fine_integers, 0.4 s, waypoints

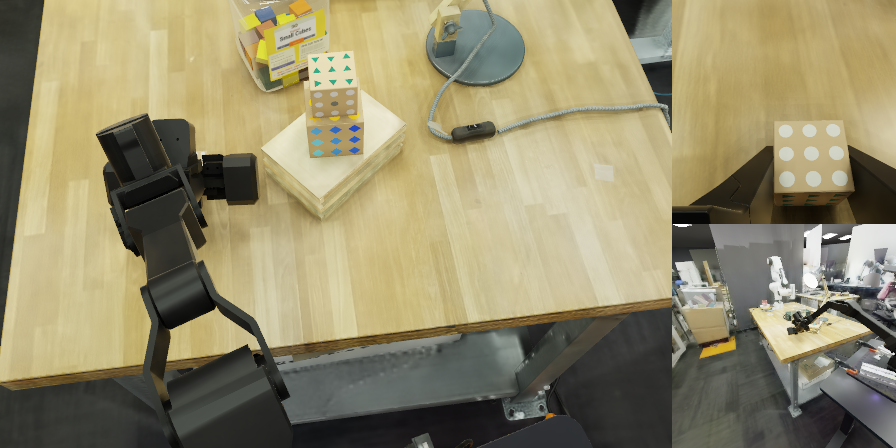R 642 5 21, 71 -25 -65, -33 -94 1, 25. Camera 131 -24 743, 44 -14 -89, -35 -93 -3
64203,540,2146,26969,-4510,12299,2501

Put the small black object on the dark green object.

54629,506,15116,26967,-4507,12306,1240
